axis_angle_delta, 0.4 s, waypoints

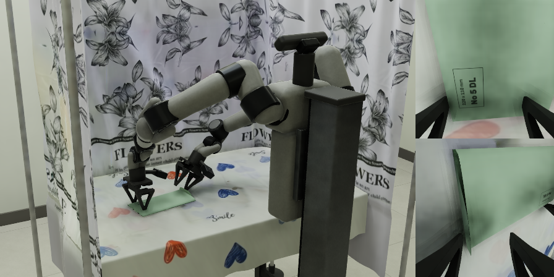R 432 147 34, -1 61 -79, -2 79 61, 49. L 414 330 17, -6 1 -100, -100 -1 6, 74. Camera -1131 1080 824, 79 -53 -32, -56 -83 0

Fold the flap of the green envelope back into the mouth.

right position: -1.7 1.1 0.1; rotation: -0.88 -0.48 0.00 0.3; gripper: 5.0
left position: -0.9 -0.2 -0.8; rotation: -0.14 0.97 -0.18 2.8; gripper: 7.0
